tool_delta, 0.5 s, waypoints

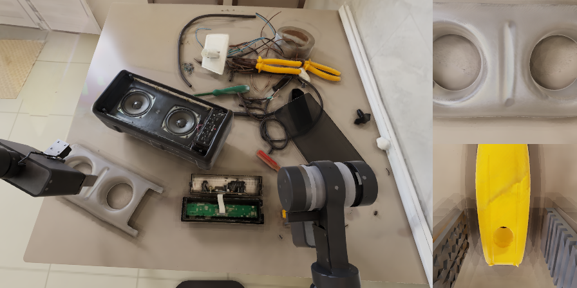R 175 571 77, 0 100 0, -2 0 -100, 39. L -296 474 149, 12 97 22, 90 -2 -43, 79. Camera 588, 0 91 41, 100 0 0

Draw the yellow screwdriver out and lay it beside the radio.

R499500405501500500501 L500501502500500500501
